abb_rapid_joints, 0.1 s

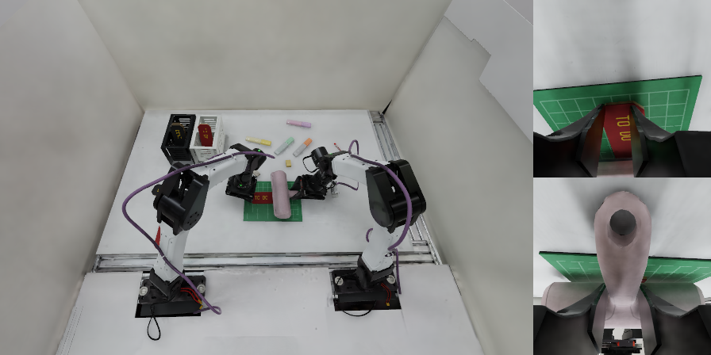R joints 16 108 64 -39 -21 107, 314 -112 28, 1 38 -93, -100 -2 -2, 29. L joints -38 122 91 -64 -7 -116, 313 62 22, 1 16 -99, 98 -18 -2, 24. Camera -110 19 852, 52 -3 -85, -4 -100 0
T_ROB_R: MoveAbsJ [16.2,108.5,64.2,-39.3,-21.0,106.5], vmax, fine, tool0;
T_ROB_R: g_MoveTo 29.5;
T_ROB_L: MoveAbsJ [-38.3,122.3,91.2,-64.0,-7.4,-116.1], vmax, fine, tool0;
T_ROB_L: g_MoveTo 24.2;

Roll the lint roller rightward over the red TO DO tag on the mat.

T_ROB_R: MoveAbsJ [12.4,108.1,62.2,-42.1,-14.1,102.1], vmax, fine, tool0;
T_ROB_R: g_MoveTo 0.0;
T_ROB_L: MoveAbsJ [-38.3,123.9,89.5,-61.4,-8.1,-116.2], vmax, fine, tool0;
